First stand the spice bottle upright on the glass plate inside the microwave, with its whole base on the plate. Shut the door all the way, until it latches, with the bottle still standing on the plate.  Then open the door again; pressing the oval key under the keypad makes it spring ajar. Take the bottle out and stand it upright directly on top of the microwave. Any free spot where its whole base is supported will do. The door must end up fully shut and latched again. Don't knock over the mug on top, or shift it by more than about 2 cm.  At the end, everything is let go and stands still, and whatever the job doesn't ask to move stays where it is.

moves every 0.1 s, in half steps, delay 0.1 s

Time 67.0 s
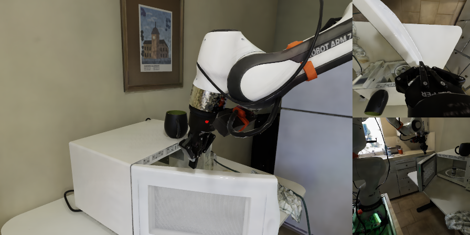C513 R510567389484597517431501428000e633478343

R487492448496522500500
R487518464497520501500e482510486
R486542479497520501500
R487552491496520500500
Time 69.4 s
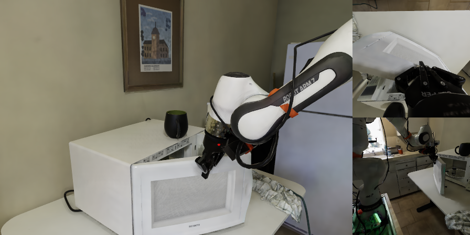C513 R523589419481596523429503430000e629480349

R515468583509488518500
R516468590509488521500
R511468594508488523500
R507468590508488524500
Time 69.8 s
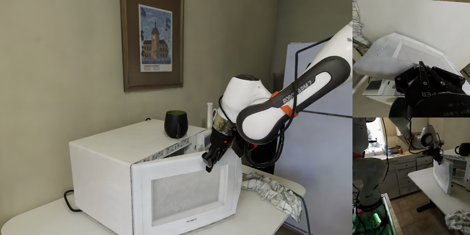C513 R528589431475593527433504426000e630480352

R503470597508490523500
R497468600510490523500
R494468605510490523500
R488472609511492522500
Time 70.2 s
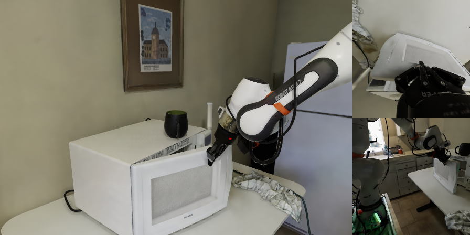C513 R530589443466590529437502422000e630480357

R482472606512494520500
R475472598511496517500
R470474586510498515500
R471476577509498514500
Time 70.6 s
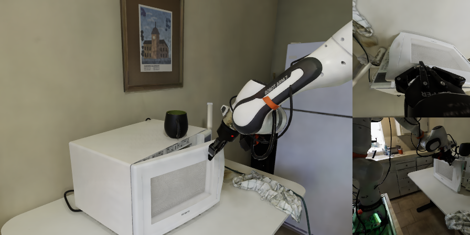C513 R531588454460586530441500420000e629482362

R473476560508500511500e483516527
R476474555508500511500
R477474551508500511500
R480472551508500511500
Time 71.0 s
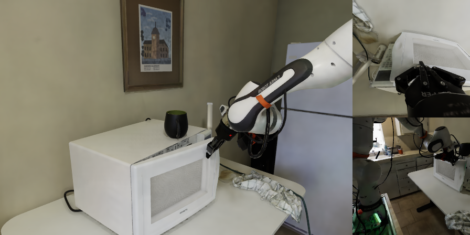C513 R530588459457585531442500419000e627483365

R482474551506500510500
R482474551506500510500
R482474551506500510500
R481474549506502510500
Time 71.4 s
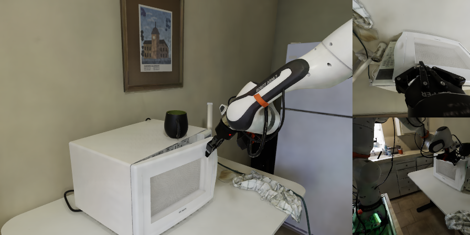C513 R530588462456584532443501418000e627484367

R482476543506502510500
R483476536504502509500
R483476532504502509500
R484474530504502509500
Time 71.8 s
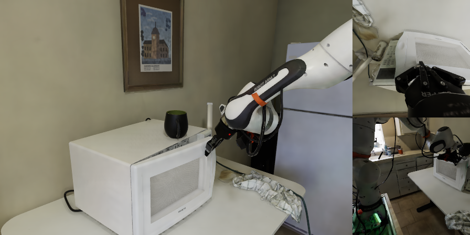C513 R529588464455583532443500418000e627485369

R484474530504502509500
R484474530505504507500
R488478527503504506500
R492486519
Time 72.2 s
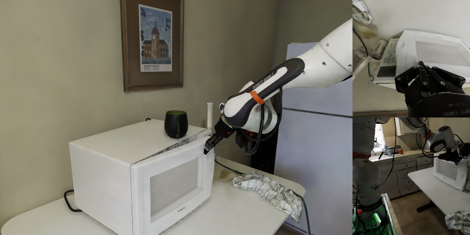C513 R528586466453582533443500418000e627485369

R496496512
R502500505
hold
hold
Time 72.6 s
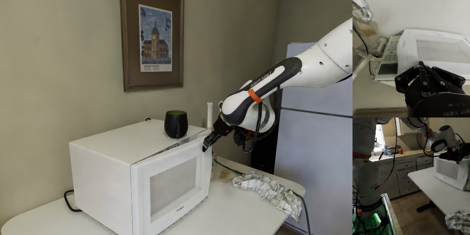C513 R527585468452581534442500419000e626486369

hold
R500500496
R500500496
R500500496
R500500496
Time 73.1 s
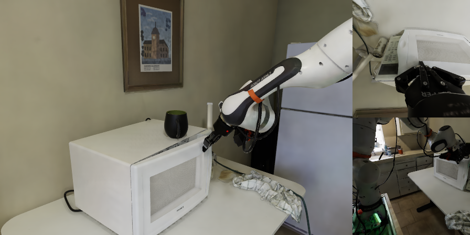C513 R527585468452581534442500419000e626486369

hold
hold
hold
hold
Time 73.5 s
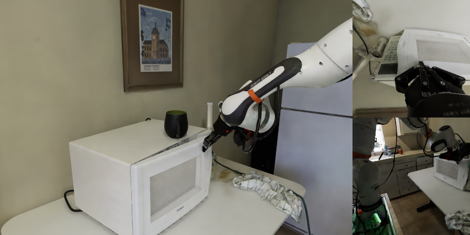C513 R527585468452581534442500419000e625486369

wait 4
R496500503
R489500508
R483500511
R475500516
R477500517
R474500520
R468500522
R464500526
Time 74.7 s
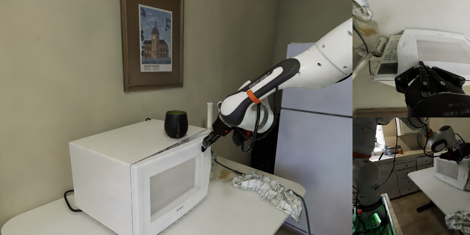C513 R526585469452581534442500419000e625486370

R458498528
R455498530
R454498532
R452498531
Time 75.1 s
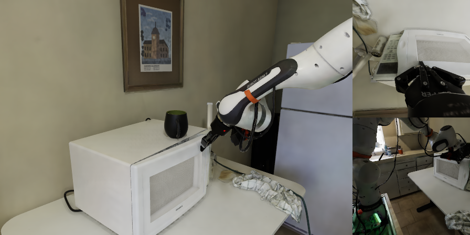C513 R525585470452581534442500419000e623487370

R453498529
R456498529
R456498527
R458498523
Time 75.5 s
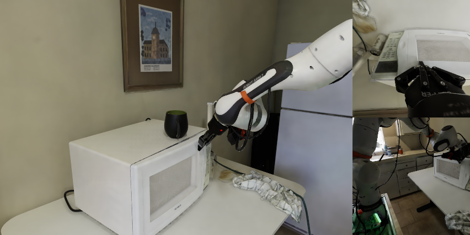C513 R522585472452581534442500419000e621489371

R458496523
R455496526
R450496530
R446496533
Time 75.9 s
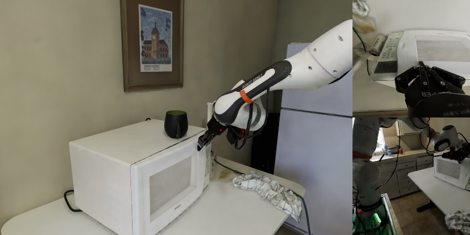C513 R522586472453582533442499419000e621489371

R500500500500500500500
hold
hold
hold
R526510489502498501500
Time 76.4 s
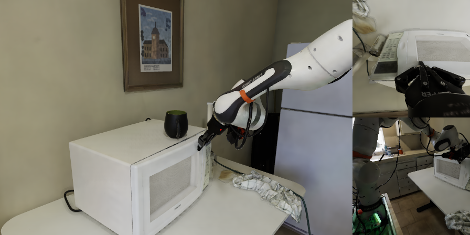C513 R522586472453582532442499418000e621489371

R551522480502494501500
R570540483504490502500
R581550488503488504500
R569542493502488505500
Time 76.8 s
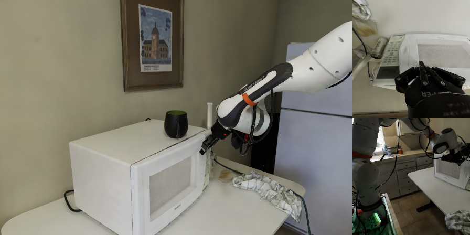C513 R528591471452581533443500418000e623489373

R556546509503488506500
R542552520503488506500
R534560529505488507500
R531570539505488507500
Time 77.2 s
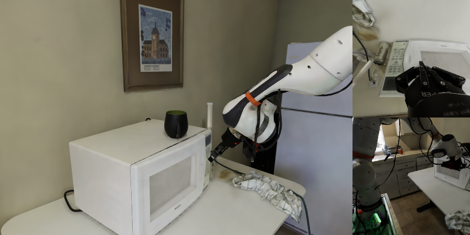C513 R537599472449580531447499415000e627489379

R525578547505488507500
R518580555505488507500
R514580559507488508500
R509580559506488510500e507562585
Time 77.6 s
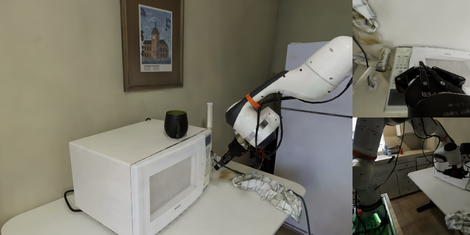C513 R544611476446579530452500412000e629493388

R507578560505488512500e509564582
R504578561504488514500
R502578564503488515500
R499574563503488515500
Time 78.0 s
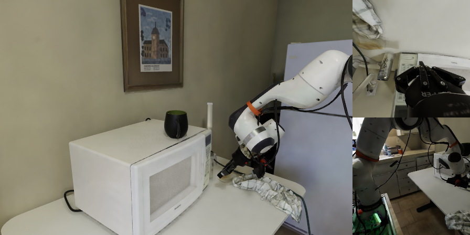C513 R549624482443577529456501410000e630500397

R483566561504490514500
R470556557505492512500
R461544552505492512500
R458534546503494511500
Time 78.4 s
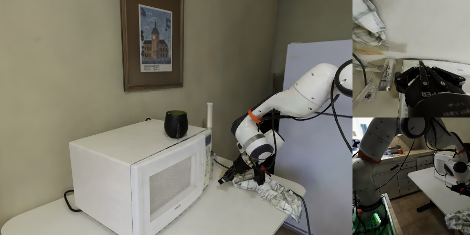C513 R551634489440576527460500409000e630509405

R463524539503496511500
R467516537504496509500
R469512533503496508500
R469508529503496506500
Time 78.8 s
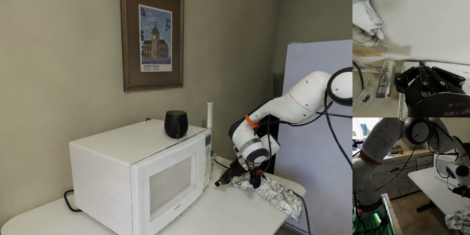C513 R548639492439574527460500408000e628514408

R468508526503496506500
R467508523502496505500
R469510524502496505500
R474508523503496504500
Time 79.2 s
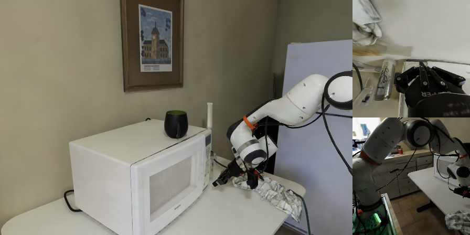C513 R545640494438573527460500408000e627517409

R481506519
R484502517
R487500516
R488500514
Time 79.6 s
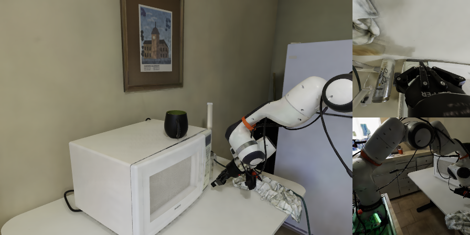C513 R544641495437573527461500408000e626519409

R488500514
R490502511
R492502507
R495502504
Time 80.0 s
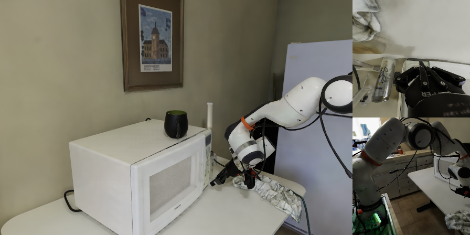C513 R543641496437572527462501408000e626520409

hold
hold
hold
hold
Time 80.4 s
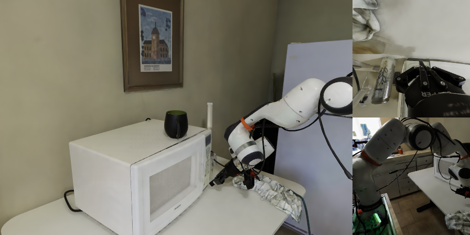C513 R542641497436572527462501408000e626521409

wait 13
R496498500
R491498504
R491498504
R487498507
R483500511
R481500515
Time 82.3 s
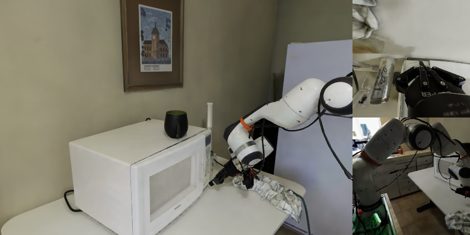C513 R541641496436572526462500408000e625521409

R479502518
R483506516
R482510517
R482512517
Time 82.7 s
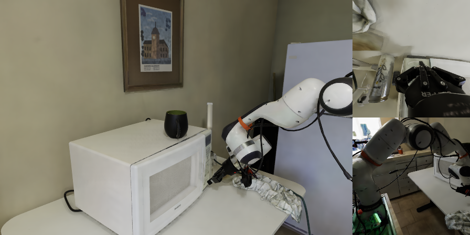C513 R539639497436572526462500407000e624521409

R478512520
R477510522
R474508523
R472506524
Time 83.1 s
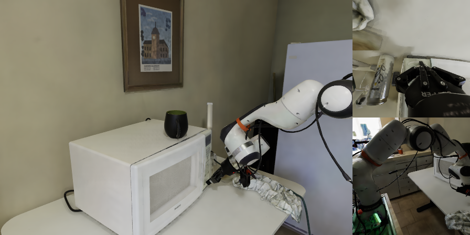C513 R538640498437573526462500407000e623522409

R473504522
R467502523
R464500526
R464498526
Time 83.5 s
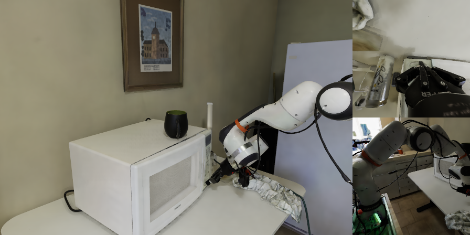C513 R537641499438574526462500408000e622524408

R461496527
R457494529502500505500
R453492529503500506500
R500500500500500500500
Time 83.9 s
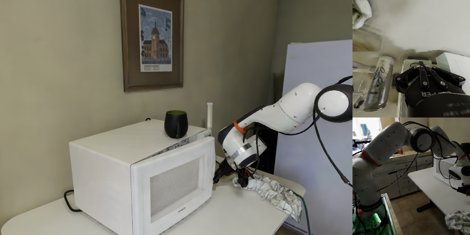C513 R537642499438575525462500408000e621525408

R500500500
hold
hold
R526488489
R551476477
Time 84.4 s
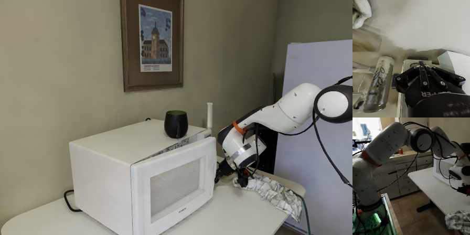C513 R537643499439575525462500408000e621525408

R573464469
R562462472
R556420480
R546382486
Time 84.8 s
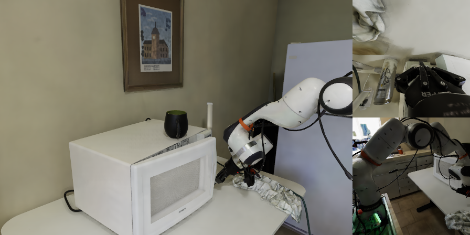C513 R545640498439575525461500408000e625519408

R531348485499498497500
R523328483497498494500
R518324478491498486500
R515328472488500480500
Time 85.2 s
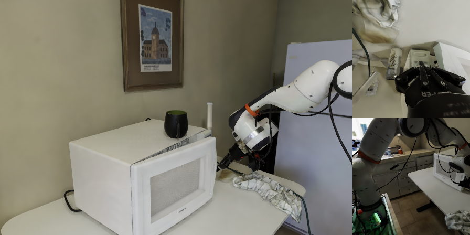C513 R548620500440576526462501408000e629506402

R513336471485500472500
R512340473484502467500
R507344474485506465500
R498344478485510465500
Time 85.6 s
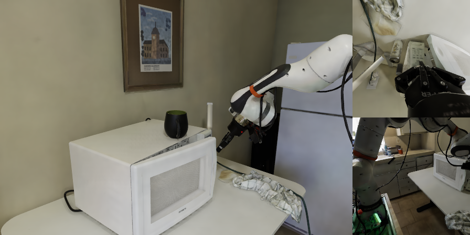C513 R549595497451585519463500407000e630494390

R473348479486514467500
R451352477487514468500
R434396479490510477500
R430438483495506484500
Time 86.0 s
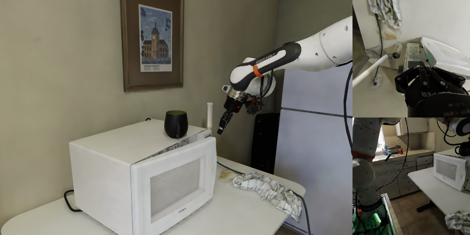C513 R547571492468594514457499410000e631489383

R435476491498504490500
R444500500499502493500
R451506503501500494500
R456502506
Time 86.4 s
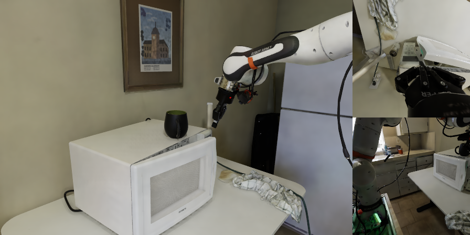C513 R541565488473596512453498412000e628490382

R459498505
R461494502502498496500
R462494500
R462494500
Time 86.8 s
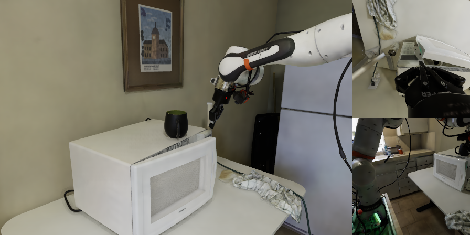C513 R537565487475596512453499412000e625492383

R465496502
R471498503
R475498505
R478498507
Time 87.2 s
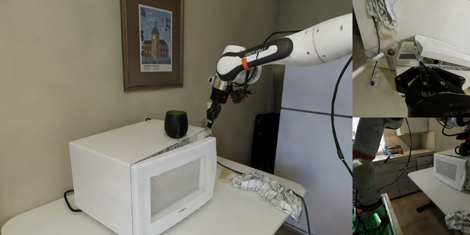C513 R535565487476596512452499412000e624493383

R479498505
R479500505
R479500505
R482500504
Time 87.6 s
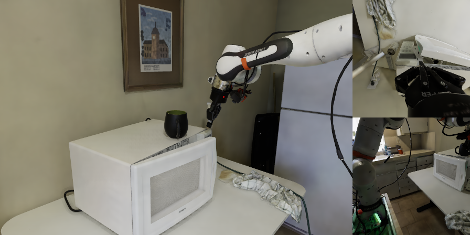C513 R535565487476596512452499412000e624493383

R486502504
R492502503
hold
hold
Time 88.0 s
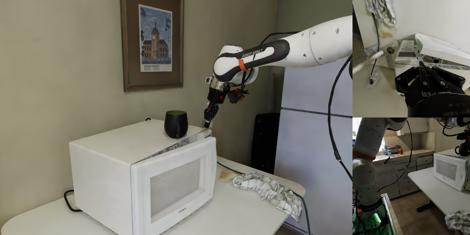C513 R532565487476596513453500412000e623495384

R503498499
R503498499
R503498499
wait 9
R500498496
R500498496
R479504480
R458510464500500504500
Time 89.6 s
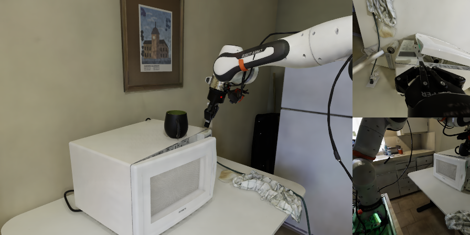C513 R533565488476596513454500411000e622495384

R443528454
R438542451501500507500
R452560468502504505500
R467574485503506506500
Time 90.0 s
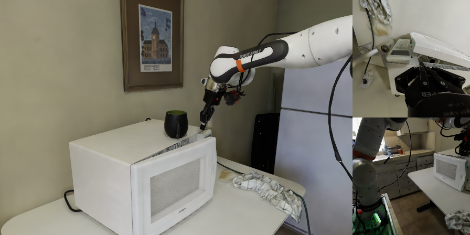C513 R526567481475596511457499410000e621495383

R480578499503508506500
R487576507502508505500
R490564506502506505500
R489550503502506505500
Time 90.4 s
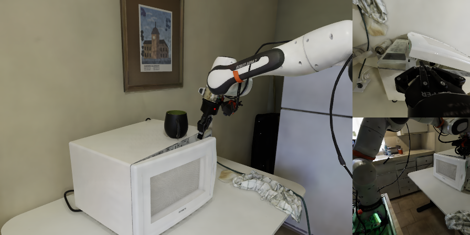C513 R525577479475596511456499410000e619496382

R499534493503504506500
R510522485503504506500
R517512464503502504500
R522504441
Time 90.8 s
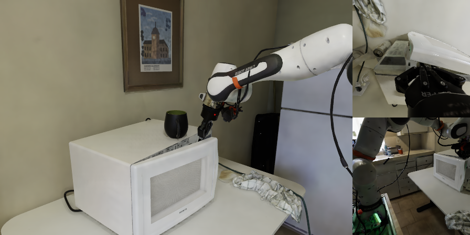C513 R525582479475596512455499411000e619496382

R523500417500502500500
R525498402501502498500
R527498397500504496500
R527500394501504494500
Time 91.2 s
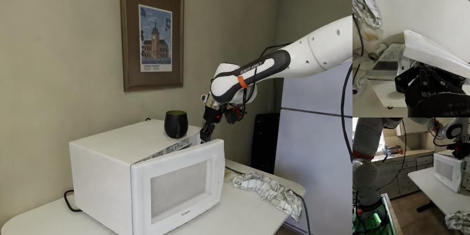C513 R527582468475596509456497410000e622491377

R524502395501506494500
R520502398503506495500
R517502430505506496500
R514502431505506496500
